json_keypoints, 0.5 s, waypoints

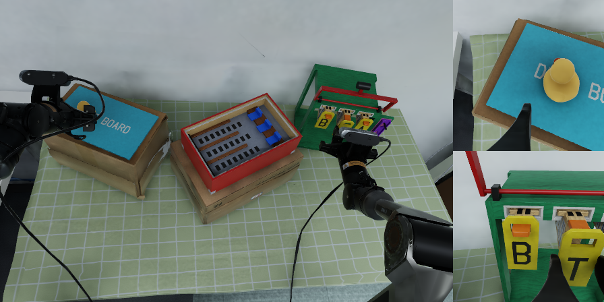R 479 -375 180, 96 -12 -26, -12 -99 -1, 33. L 430 301 252, 62 1 -78, 1 -100 0, 80. Camera 5 2 849, 51 -7 -86, 1 -100 9
{"right": {"points": [364.1, -360.7, 211.0, 482.4, -348.3, 180.2, 475.9, -401.1, 179.8]}, "left": {"points": [355.9, 299.6, 346.6, 430.8, 250.8, 252.3, 429.9, 350.5, 252.6]}}

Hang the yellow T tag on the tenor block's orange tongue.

{"right": {"points": [376.6, -362.8, 211.7, 494.4, -353.8, 180.4, 488.8, -399.6, 180.1]}, "left": {"points": [356.0, 299.8, 346.4, 430.3, 250.8, 251.6, 430.5, 351.0, 252.9]}}
